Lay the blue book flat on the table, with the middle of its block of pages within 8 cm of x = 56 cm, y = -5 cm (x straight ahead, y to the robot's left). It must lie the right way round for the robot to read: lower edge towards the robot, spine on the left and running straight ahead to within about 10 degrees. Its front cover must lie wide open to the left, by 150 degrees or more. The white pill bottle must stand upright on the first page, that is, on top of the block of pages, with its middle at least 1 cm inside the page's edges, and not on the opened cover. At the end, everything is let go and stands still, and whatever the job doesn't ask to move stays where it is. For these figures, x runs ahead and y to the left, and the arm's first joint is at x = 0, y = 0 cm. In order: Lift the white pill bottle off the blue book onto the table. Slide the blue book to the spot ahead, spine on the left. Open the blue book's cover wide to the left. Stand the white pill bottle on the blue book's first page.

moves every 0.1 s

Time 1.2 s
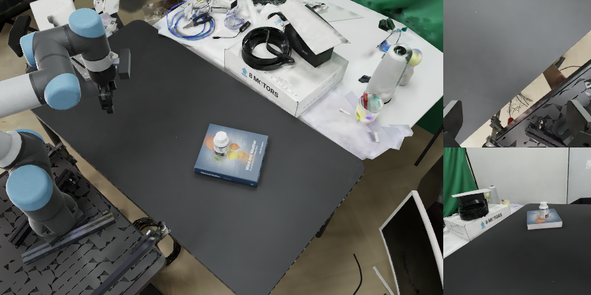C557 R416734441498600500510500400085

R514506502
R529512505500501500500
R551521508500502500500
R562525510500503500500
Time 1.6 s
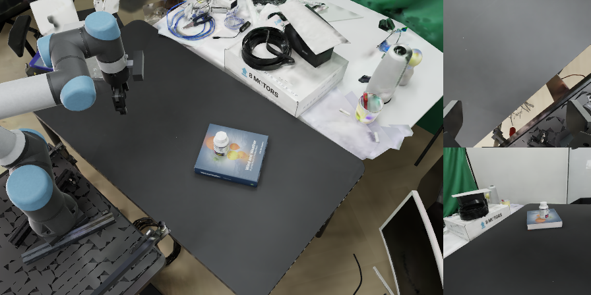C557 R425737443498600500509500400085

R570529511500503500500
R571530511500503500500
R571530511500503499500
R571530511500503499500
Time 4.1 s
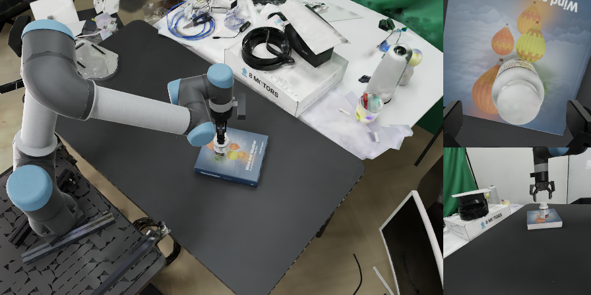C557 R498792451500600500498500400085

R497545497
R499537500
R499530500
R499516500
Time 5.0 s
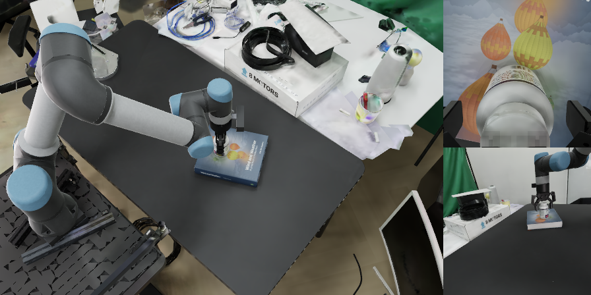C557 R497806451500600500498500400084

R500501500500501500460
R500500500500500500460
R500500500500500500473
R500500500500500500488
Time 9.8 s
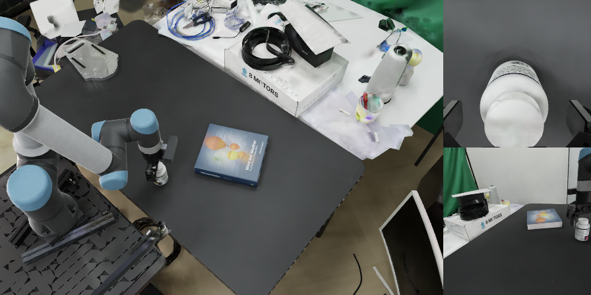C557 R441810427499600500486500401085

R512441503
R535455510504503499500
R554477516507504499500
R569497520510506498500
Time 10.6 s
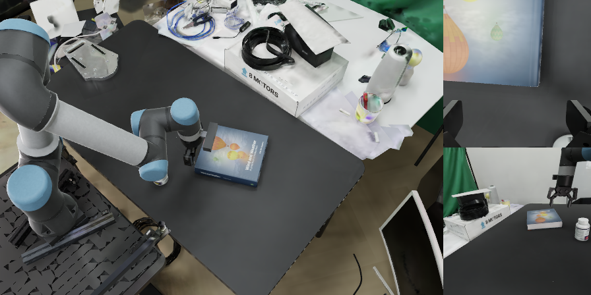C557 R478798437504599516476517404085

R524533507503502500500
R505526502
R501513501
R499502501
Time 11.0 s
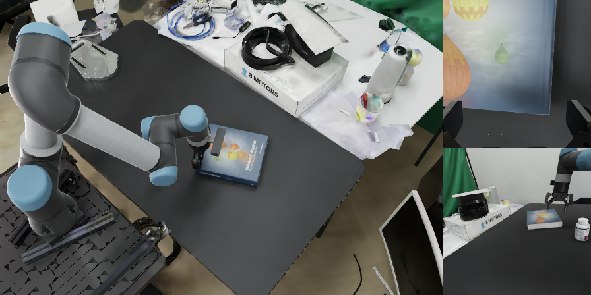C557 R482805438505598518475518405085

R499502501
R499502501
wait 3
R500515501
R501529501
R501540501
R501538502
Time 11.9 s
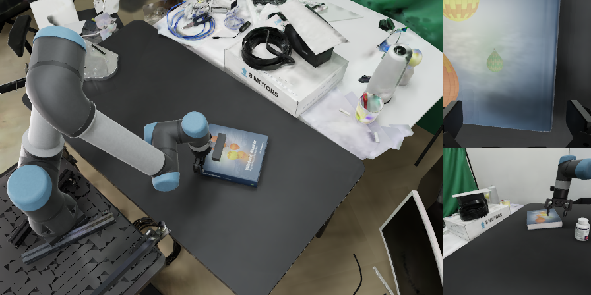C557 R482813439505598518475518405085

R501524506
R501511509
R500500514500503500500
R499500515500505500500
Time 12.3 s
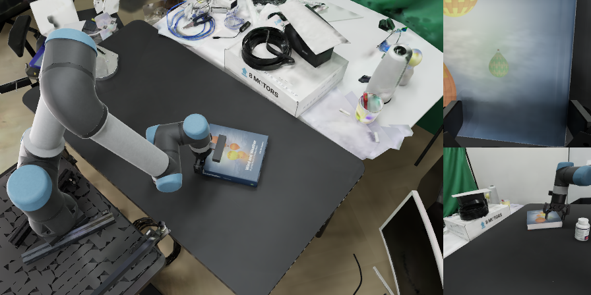C557 R482819442505598518473518405085

R498500518500507500500
R499500518500507500500
R499499520500508500500
R500499520500508500500
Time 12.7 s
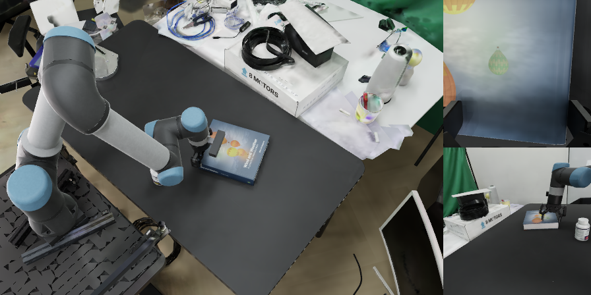C557 R481820448506598517465518408085

R501499521500508499500
R501499520500508499500
R502499520500508499500
R502499520500508500500
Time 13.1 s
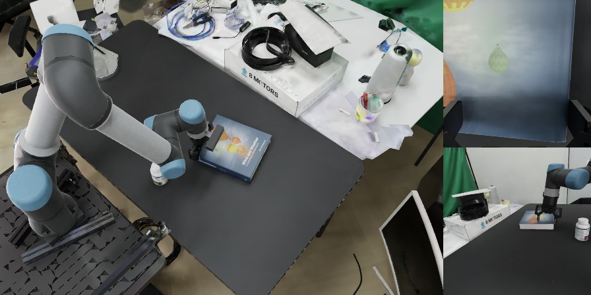C557 R481819455508598516455518412085

R503499521500508500500
R503499520500508500500
R503499520500508500500
R504499520500507500500
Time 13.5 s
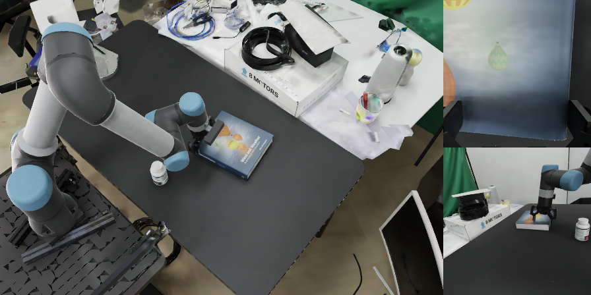C557 R482819462509598515446518417085

R504499520500507499500
R505499520500507499500
R505499520500508499500
R506499520500508500500
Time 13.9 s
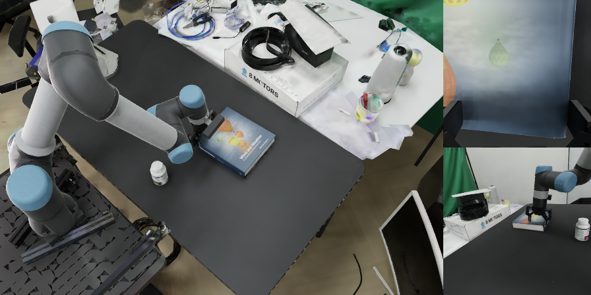C557 R483819469511598514439518423085

R506499519500508500500
R507499519500508500500
R507499520500508500500
R508499519500508500500
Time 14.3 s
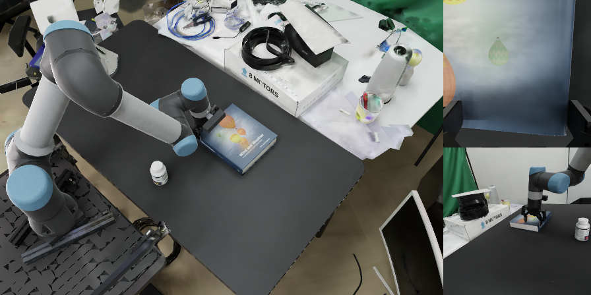C557 R485819476512598513431518429085

R508499519500508500500
R508499518500508500500
R509499519500508499500
R509499518500508499500
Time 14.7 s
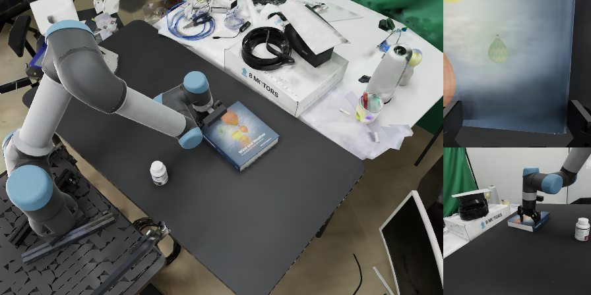C557 R487819482514598512425518437085

R510499518500508499500
R510499518500508500500
R511499518500508500500
R511499517500507500500
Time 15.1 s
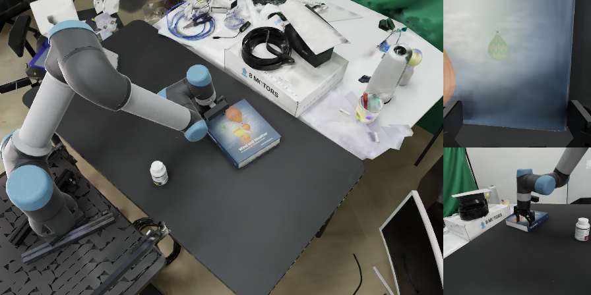C557 R490819487514598510419518443085

R510499514500506500500
R509499512500505500500
R504493506500503499500
R501486502
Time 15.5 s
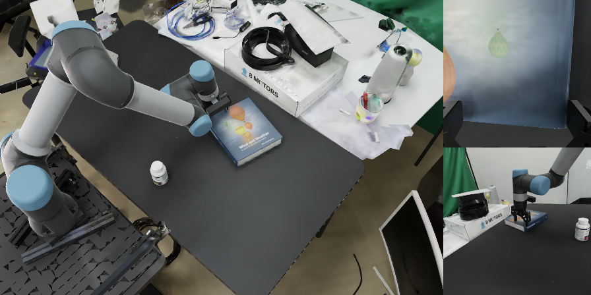C557 R492818492515598509416518449085

R506475496499500501500
R514468494498500503500
R533467487497500506500
R547469481496500507500
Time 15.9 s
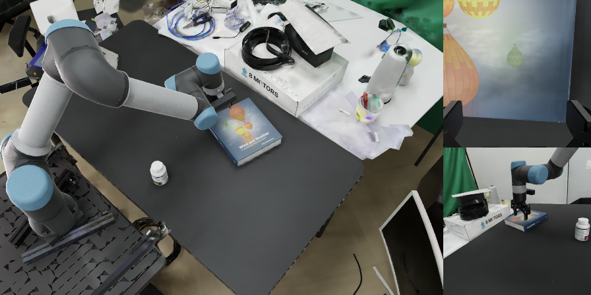C557 R498809489510599507415512449085

R561481475495500509500
R564491473494500509500
R566500472493500510500
R566500472493500510500
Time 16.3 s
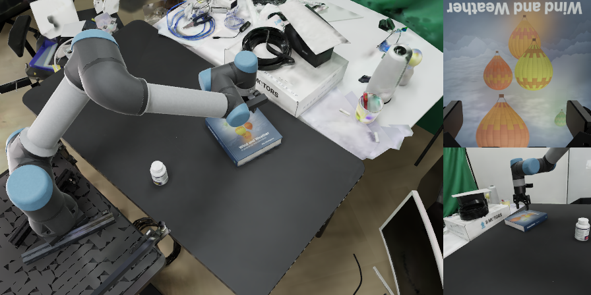C557 R521806480498600499414498448085

R564501472493500511500
R563501472494500510500
R552501476495500508500
R542501480496500506500
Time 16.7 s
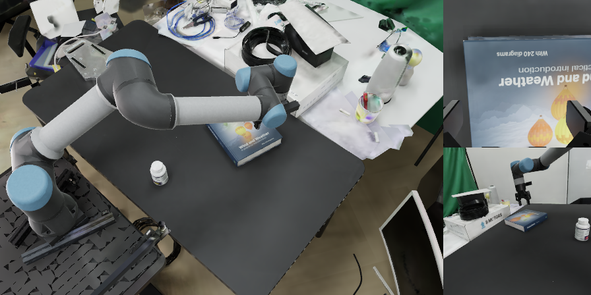C557 R541806471487599492415484449085

R522501489498500504500
R510501494
R501500498
R501500498
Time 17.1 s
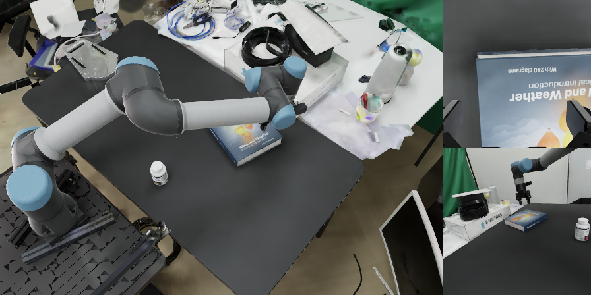C557 R545806470484598491416482449085

R501499498
R501500498
R501499498
hold
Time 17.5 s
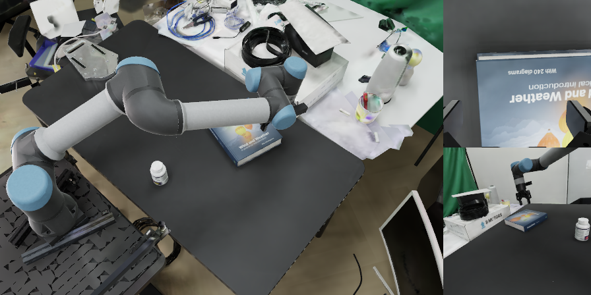C557 R545806469484598491416482449085

hold
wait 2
R500514499
R500528497
R499539496500499500500
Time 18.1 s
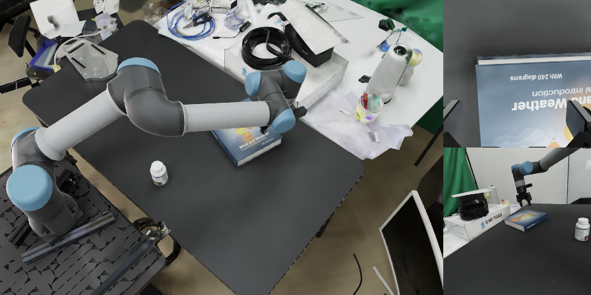C557 R546811469484598491416482449085

R498539496
R494526495
R491514494
R488503490499502500500
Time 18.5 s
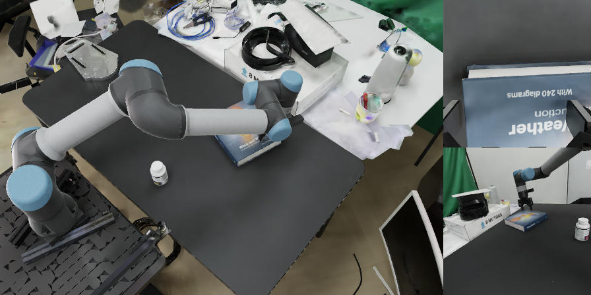C557 R544819467484598491416482448085

R489501487499505500500
R489500484500508500500
R488500484500508500500
R487499484500508500500
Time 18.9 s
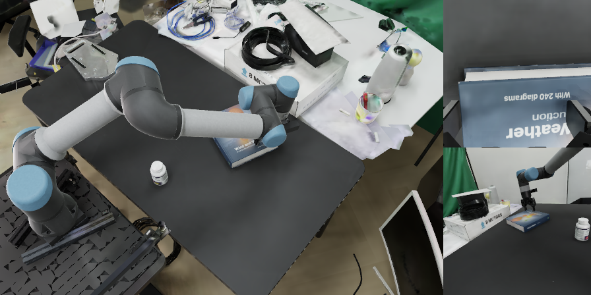C557 R540820462484598492412482456085

R487499484500508500500
R487499484500509500500
R486499485500509500500
R485498486500508500500
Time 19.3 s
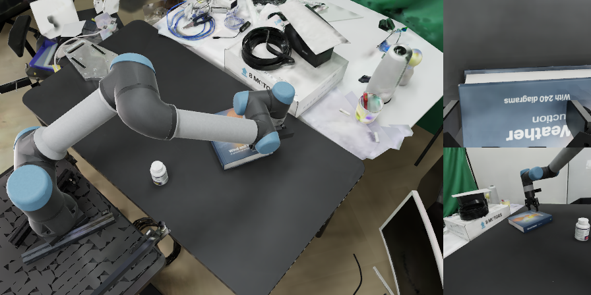C557 R536820457483598493409482464085

R485498486500508500500
R485498487500508500500
R485499487500509501500
R484499488501509501500
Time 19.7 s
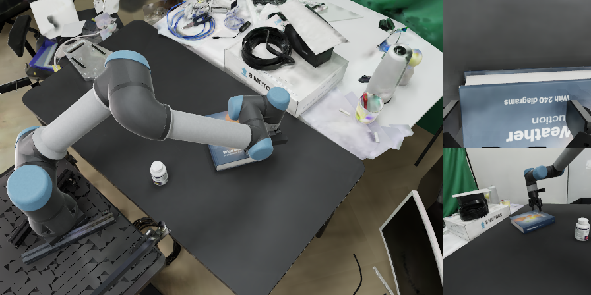C557 R530820451482598495405482474085

R483499488501509500500
R483499488500508500500
R483499488500508500500
R483499489500508500500
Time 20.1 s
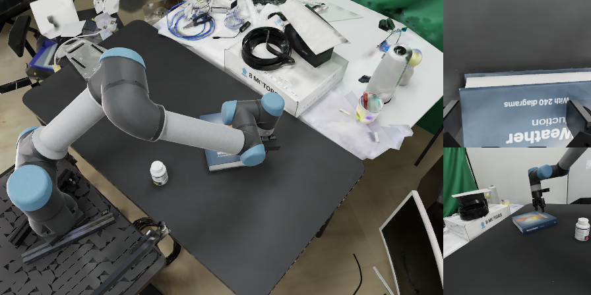C557 R525820447482598497403482484085

R482499490500509500500
R482499490500509500500
R482499490500509501500
R481499491500508500500
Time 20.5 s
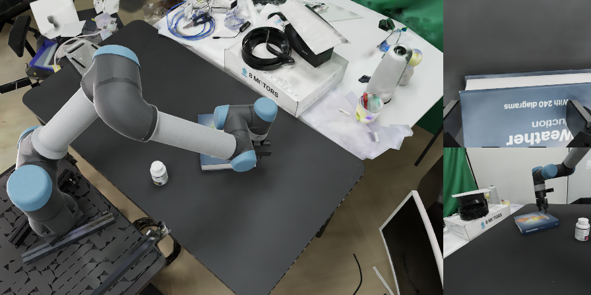C557 R519819443482598499402482494085

R481499492500508500500
R480499492500508500500
R481499492501508501500
R480499493500508501500
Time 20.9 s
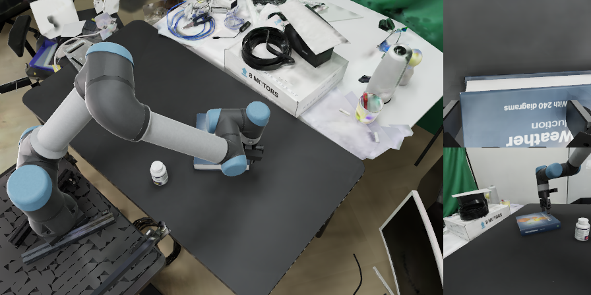C557 R513819440482598501402482503085

R480499493500509500500
R480499494500509500500
R480500494500509500500
R480500495500508500500
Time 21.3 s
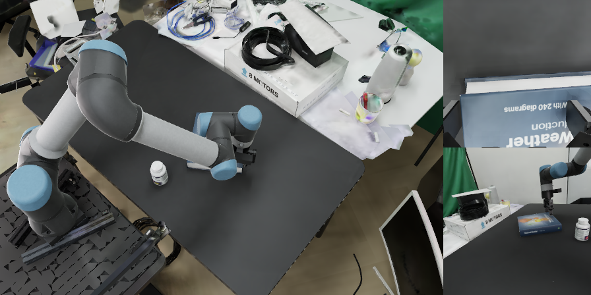C557 R506819438482598502403482514085

R479500495500508500500
R479499496501508500500
R479499496501508501500
R479499497500509501500
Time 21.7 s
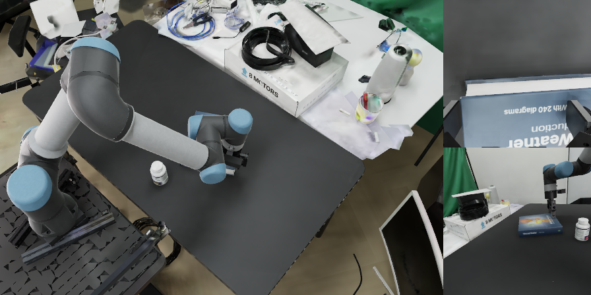C557 R499819436482598504404482523085

R479499497500509501500
R479499498500509500500
R479499498501508500500
R479500499500508500500
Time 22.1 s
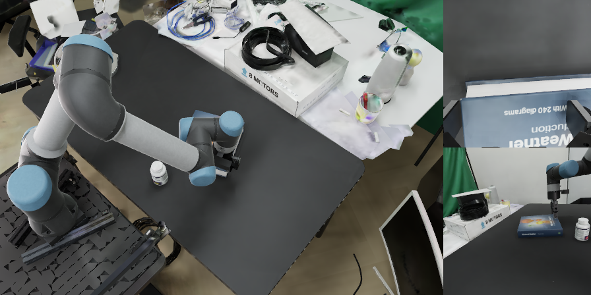C557 R492819435483598506407482533085

R479500500500508500500
R479500501500508500500
R478499501500508500500
R478499501500508500500
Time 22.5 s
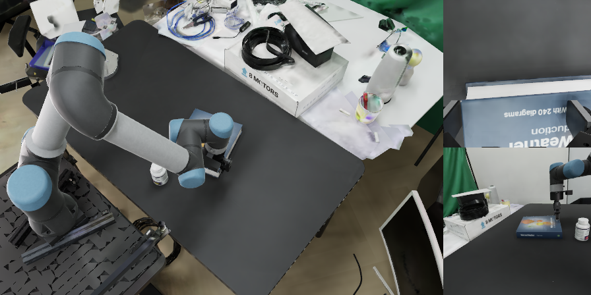C557 R485819434484598507411482542085

R478499501500509500500
R479500503501509501500
R479500503501509501500
R479500504501508501500
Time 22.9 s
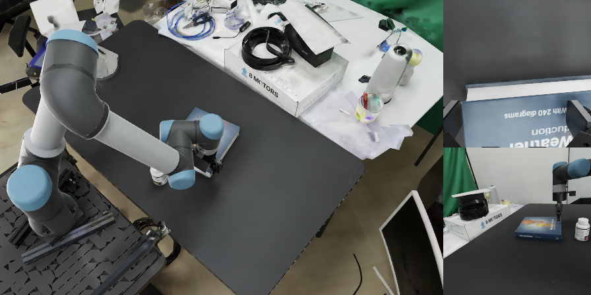C557 R479819435484598509416482551085

R478500504500508500500
R478499505500508500500
R478499505500508500500
R478499506501508500500
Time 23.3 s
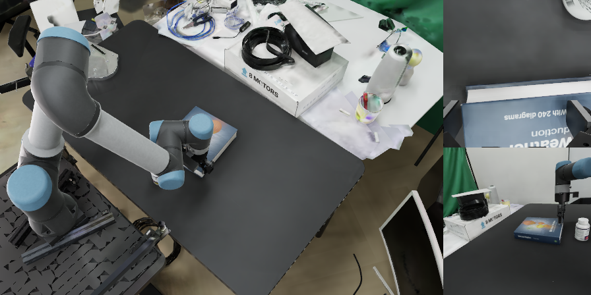C557 R473819436486598510421482558085

R479500506501508500500
R482500506500507500500
R486500505500505501500
R494499502
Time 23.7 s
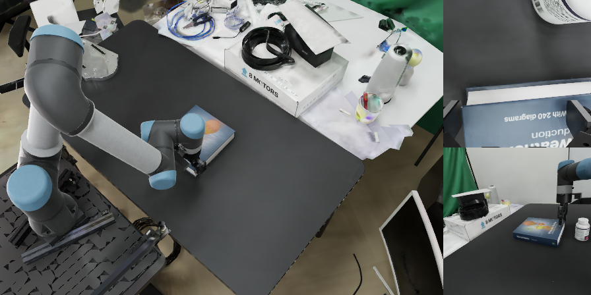C557 R467819437487598512426482565085

R500499498
R501499498
hold
hold
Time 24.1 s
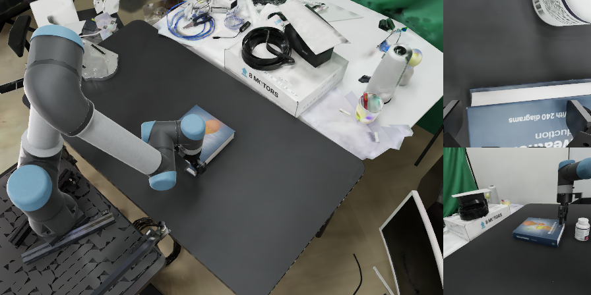C557 R467819436486598512427482566085

hold
R510496502508499509487
R521491503517499519487
R532488503524499527474
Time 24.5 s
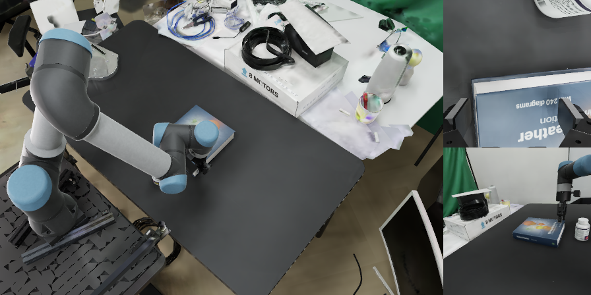C557 R470817437476595520429469563072

R533488504525499528485
R533492505525499529476
R531496506526499529488
R528502507526499529481
